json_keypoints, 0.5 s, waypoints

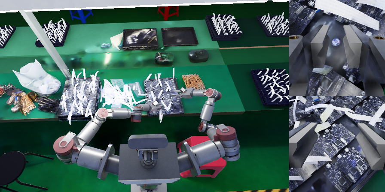R 562 -258 148, 45 57 -68, 78 -62 -1, 49. L 494 -132 60, 42 -55 -72, -80 -60 -1, 17. Camera -189 8 1344, 52 0 -85, -4 -100 -2
{"right": {"points": [508.1, -326.8, 230.3, 535.5, -236.8, 148.3, 589.2, -279.6, 148.0]}, "left": {"points": [442.9, -65.9, 146.4, 478.8, -143.4, 60.0, 508.6, -120.7, 60.2]}}

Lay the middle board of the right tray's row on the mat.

{"right": {"points": [508.3, -326.8, 230.3, 536.0, -237.0, 148.4, 589.0, -279.4, 148.0]}, "left": {"points": [396.8, -14.7, 203.5, 424.0, -84.2, 107.5, 454.1, -60.2, 106.4]}}
